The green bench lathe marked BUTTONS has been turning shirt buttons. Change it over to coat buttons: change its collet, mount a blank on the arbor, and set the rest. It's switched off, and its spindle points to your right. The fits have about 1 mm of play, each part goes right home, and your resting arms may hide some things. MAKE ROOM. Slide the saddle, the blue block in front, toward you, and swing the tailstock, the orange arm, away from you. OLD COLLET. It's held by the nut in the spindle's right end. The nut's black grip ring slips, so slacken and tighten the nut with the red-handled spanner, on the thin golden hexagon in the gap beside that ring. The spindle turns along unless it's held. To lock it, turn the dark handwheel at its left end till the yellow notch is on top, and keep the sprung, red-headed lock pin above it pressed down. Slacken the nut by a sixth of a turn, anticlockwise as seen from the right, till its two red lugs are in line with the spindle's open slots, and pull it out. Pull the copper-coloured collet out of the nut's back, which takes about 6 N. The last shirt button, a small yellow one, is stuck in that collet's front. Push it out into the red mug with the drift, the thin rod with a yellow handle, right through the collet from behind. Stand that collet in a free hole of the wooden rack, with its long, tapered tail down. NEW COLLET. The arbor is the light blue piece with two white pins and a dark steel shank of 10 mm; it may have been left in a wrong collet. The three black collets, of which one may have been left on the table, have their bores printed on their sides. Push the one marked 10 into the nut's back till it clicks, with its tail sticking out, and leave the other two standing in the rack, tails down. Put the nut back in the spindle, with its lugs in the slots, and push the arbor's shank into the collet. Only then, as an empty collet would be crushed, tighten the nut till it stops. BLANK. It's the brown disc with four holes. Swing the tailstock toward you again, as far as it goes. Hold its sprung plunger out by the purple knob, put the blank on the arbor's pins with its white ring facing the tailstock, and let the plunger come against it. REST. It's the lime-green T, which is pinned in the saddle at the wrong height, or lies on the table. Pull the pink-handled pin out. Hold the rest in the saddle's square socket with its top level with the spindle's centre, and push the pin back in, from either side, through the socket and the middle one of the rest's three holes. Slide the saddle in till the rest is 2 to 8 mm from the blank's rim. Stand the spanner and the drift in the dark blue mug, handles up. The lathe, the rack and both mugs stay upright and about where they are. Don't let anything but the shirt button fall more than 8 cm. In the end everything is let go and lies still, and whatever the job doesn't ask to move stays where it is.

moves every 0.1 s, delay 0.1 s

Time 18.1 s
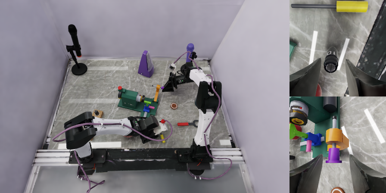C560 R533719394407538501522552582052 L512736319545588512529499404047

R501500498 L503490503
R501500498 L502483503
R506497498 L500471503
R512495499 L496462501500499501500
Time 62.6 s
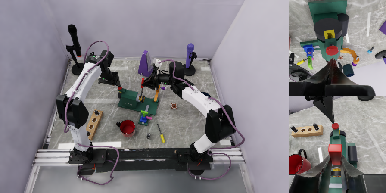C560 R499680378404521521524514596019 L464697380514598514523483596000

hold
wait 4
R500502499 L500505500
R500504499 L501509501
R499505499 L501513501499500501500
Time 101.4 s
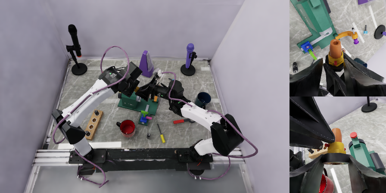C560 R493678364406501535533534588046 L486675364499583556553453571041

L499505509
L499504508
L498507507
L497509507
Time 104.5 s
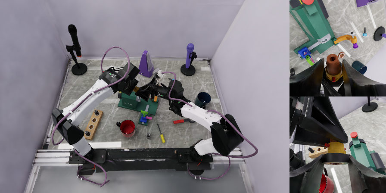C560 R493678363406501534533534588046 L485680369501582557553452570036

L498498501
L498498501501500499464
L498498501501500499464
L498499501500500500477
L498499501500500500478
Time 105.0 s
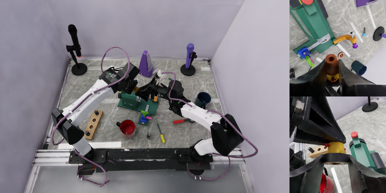C560 R493678363406501534533534588046 L485680369501582557553451570022

L498499500500500500478
L498499500500500500478
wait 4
R501503499498500499490 L494498503502499501490
R502507499497500498490 L489497507503497503490
R502511498496499497490 L484495510505495505490
R503516497494499496490 L480495512506493506490
R503519495493499496490 L477494514507492507490
R504522494492498495490 L473493517508490508490
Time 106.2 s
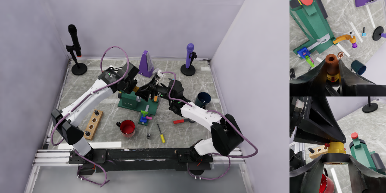C560 R493678363406501534532534588046 L485679369502582557553451569022

R506524494492498495490 L471492518508490508490
R507525493491498494490 L469492519509489509490
R509526492491498495490 L471492518508490508490
R510524489493498495490 L483495511506494506490
R510523487494497496490 L495499505502499504490
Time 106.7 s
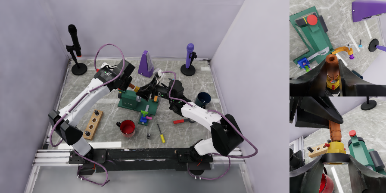C560 R494679364406503535534535587046 L477677374492578562549449571022

R511521486494497496490 L498500503
R511517485495497497490 L498500503
R511514485496497498490 L499499503
R509514485496497498490 L501499502
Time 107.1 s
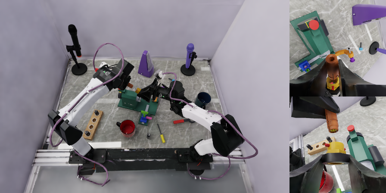C560 R496682363407505535535537586046 L475677374490578562550450571022

R507513487496497498490 L502499502
R505512488496497498490 L503499502
R505511488496497498490 L503498502
R505511488497497498490 L504498501
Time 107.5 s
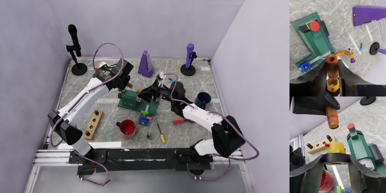C560 R497683363407506535535537586046 L474677375489578562550450571022

R505511488496497498490 L504498501
R504510490497497498490 L503499501
R502508494497498498490 L504499501
R500506497 L504499501
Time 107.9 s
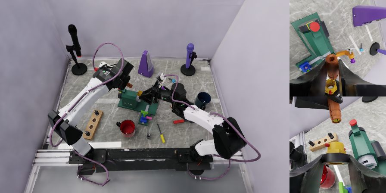C560 R498684360406507533533538586046 L474677375489577562550450571022

R500504499 L503499501
R500502500 L503499502
L503499501
L503500501
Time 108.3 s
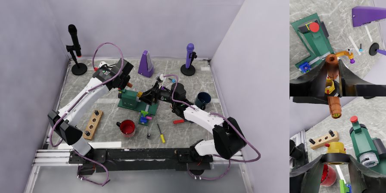C560 R498685360406509532533539586046 L474676375489577563550450571022

L502502501
L502503501
L501503501
L501502501
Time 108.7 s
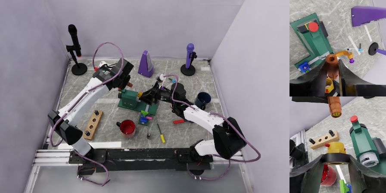C560 R498685360406509532533539586046 L474676375489577563550450570022

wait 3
R506502498 L495498503
R512504494 L489496506
R515508490495503499490 L492499505503504503490
R514509486490506497490 L497502504506508506490
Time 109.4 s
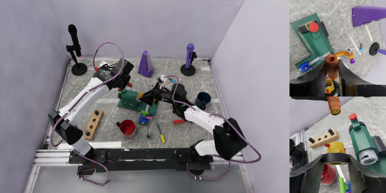C560 R500687359406510533534540585046 L474676375488577563551450570022

R508509484484509496490 L506508497510513510490
R507514486478513494490 L510513491512515514490
R504520486473514492490 L515511487514518515490
R504525487470516491490 L516508489516518515490
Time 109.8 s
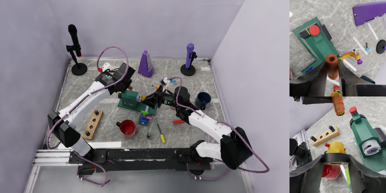C560 R503687354409515538540546579046 L476681374489572568564453561022

R505525488470517490490 L513507491517517515490
R505518489471518491490 L511508491517516516490
R505511490473518492490 L510507488517516516490
R505506491474518493490 L508507485517516515490
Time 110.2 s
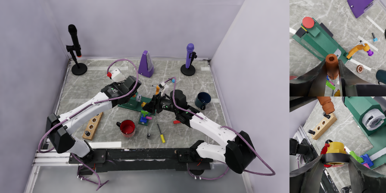C560 R504695348417536542555560558046 L481687369493562578581458541022

R505507490474518493490 L505507481517516515490
R505508489474518492490 L502506478518516515490
R505508488474518492490 L500506474518516515490
R504508488474518492490 L498506471517516514490
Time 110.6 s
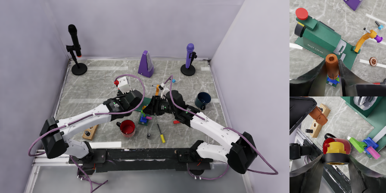C560 R506698344426553543567565535046 L484692361500551586593469519022

R504510488474518492490 L495507468517516514490
R504513487473518491490 L494507466517516514490
R505515487473518491490 L493509464517515515490
R505515486473518490490 L493509464516515515490
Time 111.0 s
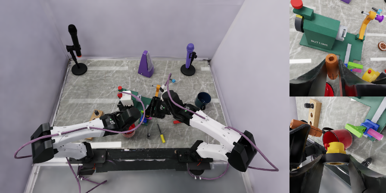C560 R507700339436567538575565510046 L485697349511539591598482496022

R505513486474518491490 L491511464515513515490
R504512485474518490490 L489513464515513514490
R503509489481514493490 L489509477511507510490
R503509489480514492490 L490516491507502506490
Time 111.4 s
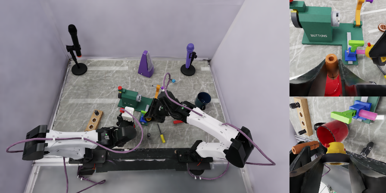C560 R508704334447580529580559485046 L485700336524529593597498475022

R504510488479514492490 L492523502504498503490
R503510486476515491490 L492524503503498502490
R503511483475516491490 L493518502502498502490
R503512480474516490490 L495506502
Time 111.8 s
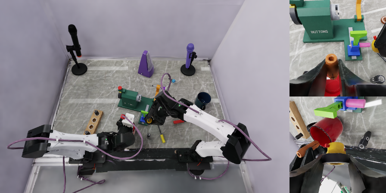C560 R510707332456587521580549466046 L483706334524526593596504474022

R503511478473516491490 L496501502
R503510478472516491490 L495503502
R503510477472516491490 L495505502
R503510477471516490490 L495505501
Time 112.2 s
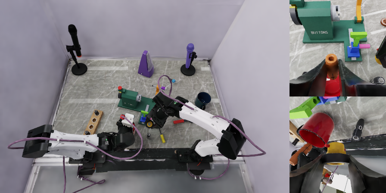C560 R511710327465593506577533446046 L484705335524525594597502475022

R504510477471516490490 L496505501
R504510479473515491490 L497502501
R504510480475514492490
R503510484480511493490
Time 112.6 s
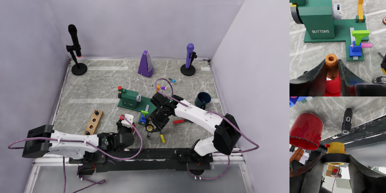C560 R511714321471595489572514432046 L483707335523525594597503475022

R503512487484509494490
R504513490487507494490
R505514491490505495490
R505516492491504495490
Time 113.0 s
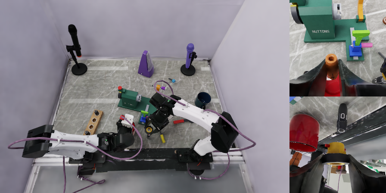C560 R511715320472594482568506427046 L483707335523525594597503475022

R505517493492503495490
R503517494493503496490
R503514494493503496490
R503511494494503496490
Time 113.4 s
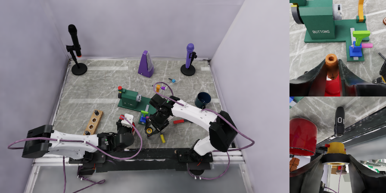C560 R511718319473594481567504426046 L482706335523525594597503475022

R503508495494503496490
R504507494494503496490
R504507494494503496490
R504507494494503496490
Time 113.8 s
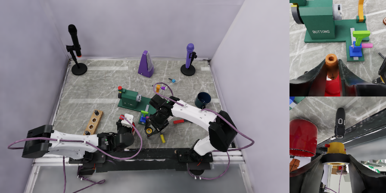C560 R511718319473594481567504426046 L482706335523525594597503475022

R504507494494502496490
R504505494495501497490
R504502495496501498490
R504500496
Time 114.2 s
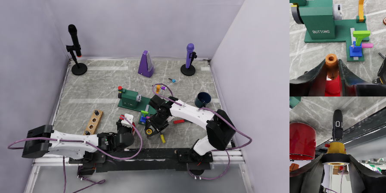C560 R511720318474594478566500424046 L482706335523525594597503475022

R503499498
hold
hold
hold
